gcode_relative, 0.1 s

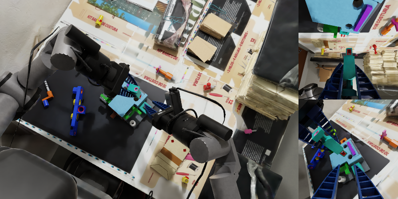R 373 -103 151, 22 77 -59, 72 -54 -44, 32. L 389 -32 179, 4 -71 -71, 100 5 0, 24. Camera 229 -168 971, 19 10 -98, 44 -90 0

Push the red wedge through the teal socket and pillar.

T1 G91 G1 X-1.5 Y-4.5 Z-10.1 A-1.7 B-2.3 C2.8 S31.5
T2 G91 G1 X-2.1 Y-6.6 Z-7.1 A2.3 B-0.2 C-2.8 S9.2
